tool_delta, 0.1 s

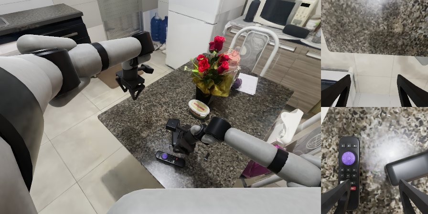R 80 611 361, -45 88 16, 36 1 93, 64. L -124 445 503, -12 99 0, 71 8 -70, 61. Base. Camera 685, 1 72 69, 100 -1 0

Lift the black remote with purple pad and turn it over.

R500500500500500500499 L500500500500500500501 B490502500
